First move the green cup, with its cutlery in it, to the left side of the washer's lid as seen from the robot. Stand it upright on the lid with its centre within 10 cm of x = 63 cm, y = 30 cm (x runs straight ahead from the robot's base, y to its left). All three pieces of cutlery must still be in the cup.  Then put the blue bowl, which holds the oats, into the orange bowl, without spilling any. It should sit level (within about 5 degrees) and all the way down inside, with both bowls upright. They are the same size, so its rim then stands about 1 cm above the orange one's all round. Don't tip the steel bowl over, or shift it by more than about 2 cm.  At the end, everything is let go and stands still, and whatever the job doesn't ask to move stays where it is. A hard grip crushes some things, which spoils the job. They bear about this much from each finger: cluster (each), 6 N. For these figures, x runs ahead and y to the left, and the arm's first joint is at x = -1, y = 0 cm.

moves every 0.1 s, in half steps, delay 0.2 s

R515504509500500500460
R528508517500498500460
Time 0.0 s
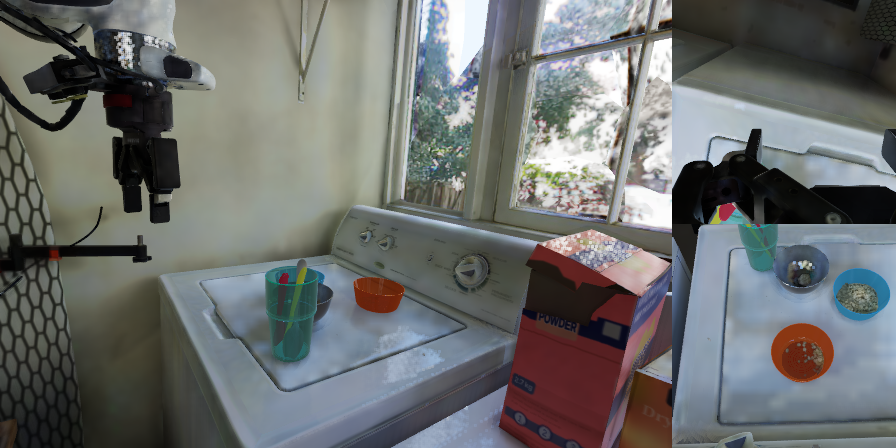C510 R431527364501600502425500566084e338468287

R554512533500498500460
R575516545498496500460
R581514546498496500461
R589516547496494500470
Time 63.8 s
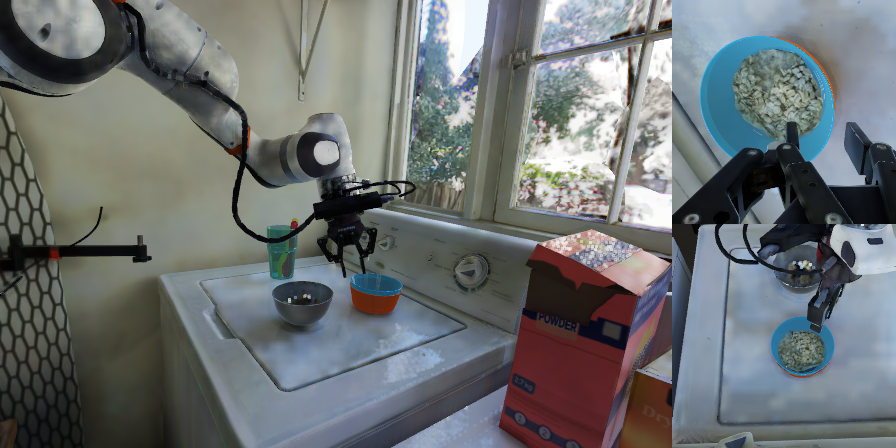C510 R508562439526597501403526495040e410473354

R479458488500502502532
R485488489500500502524
R487502493500500502516
R487504493500500502508
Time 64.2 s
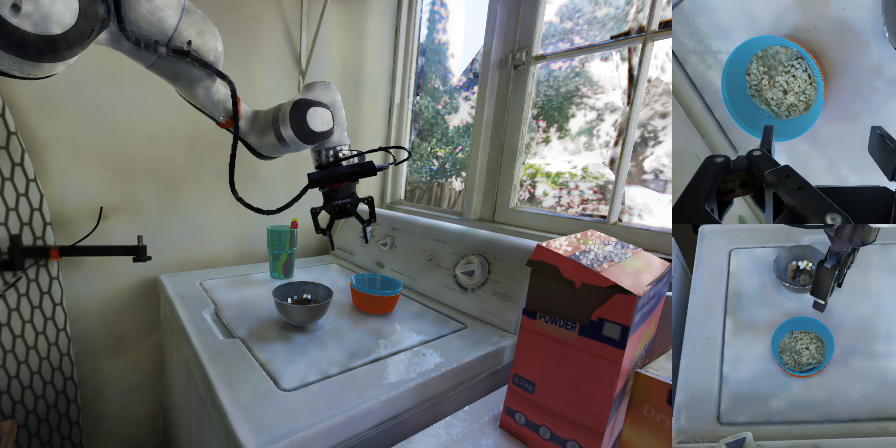C510 R505549438526596501404526495072e406469351

R487504493
R489504493
R489502493
R491498495
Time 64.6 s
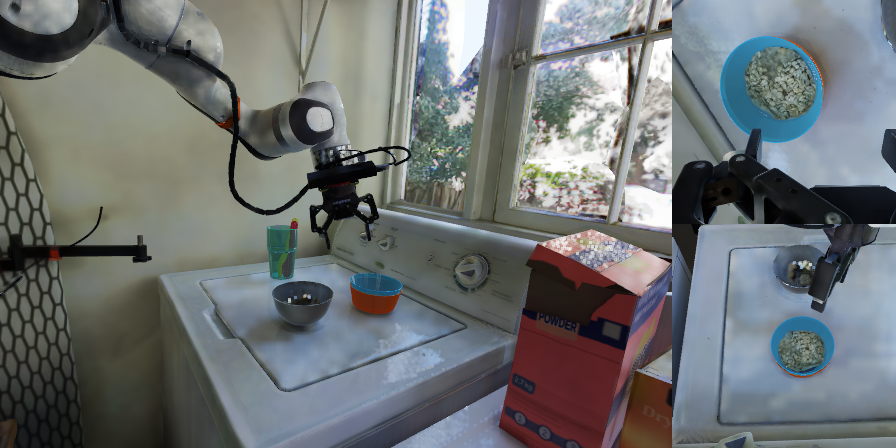C510 R505549438526597501404526495084e406469351

R492496497
R494494499
R496496500
hold
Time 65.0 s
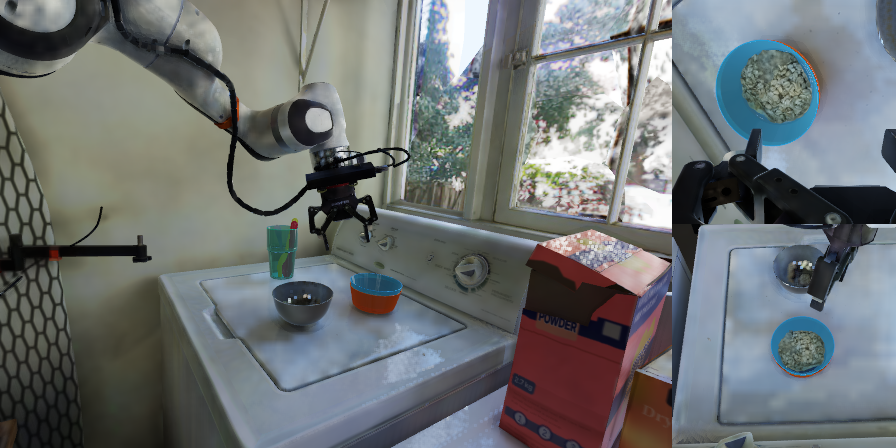C510 R504550437526597501403526495084e406469350

hold
R502502502
R502502502
R504502502
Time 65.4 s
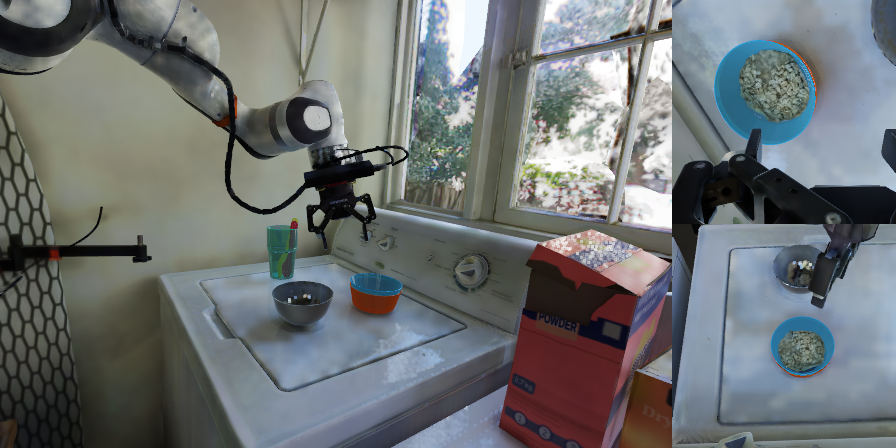C510 R503549437526597501403526495084e405468350

R502502504
R502502504
R502502504
R502500504
R502500504
R502502504
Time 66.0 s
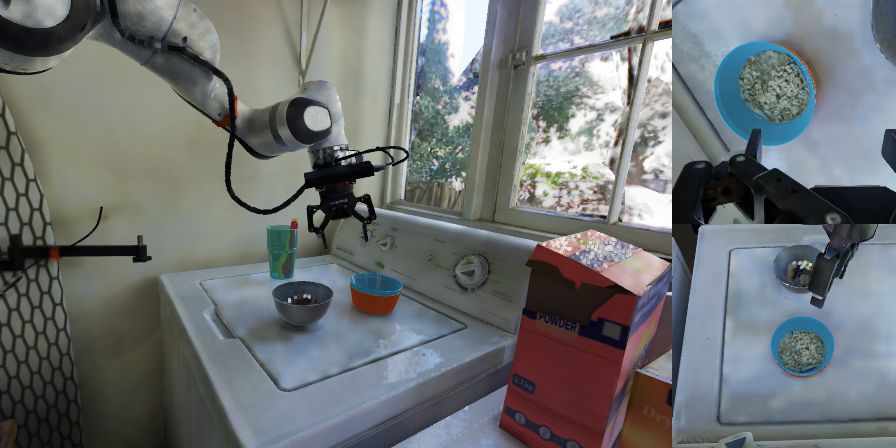C510 R503549437525597501403525495084e405468350

hold
hold
hold
hold
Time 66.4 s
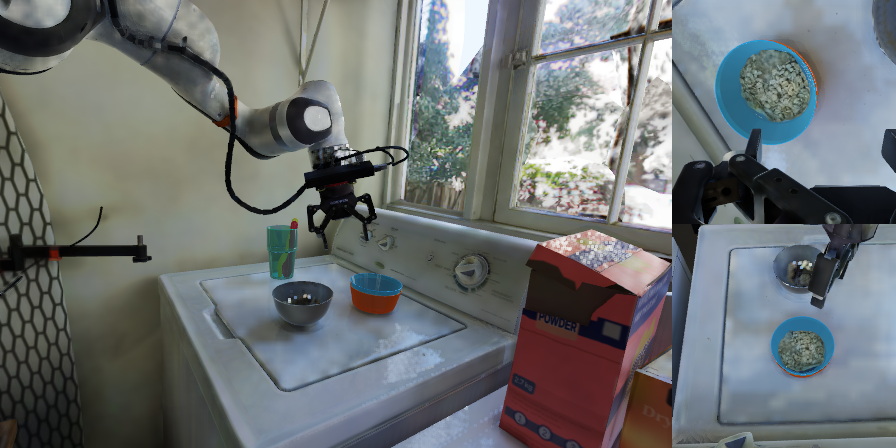C510 R504549437526597501403526495084e405468350

hold
hold
hold
hold
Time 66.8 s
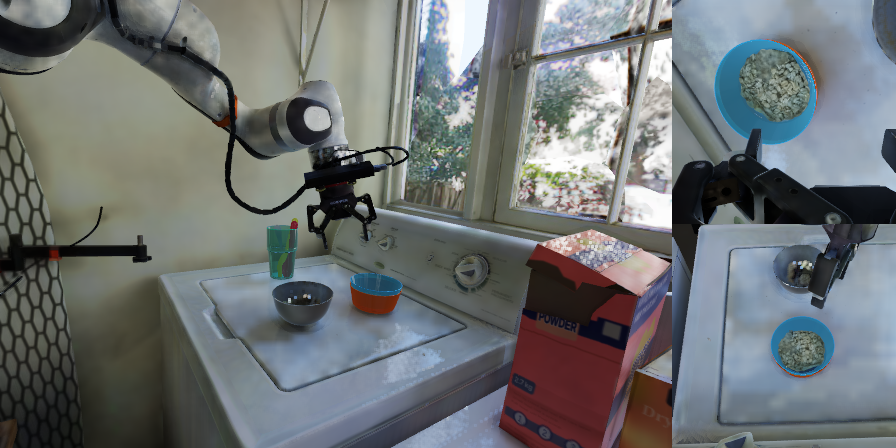C510 R503549437526597501403526495084e405468350

done
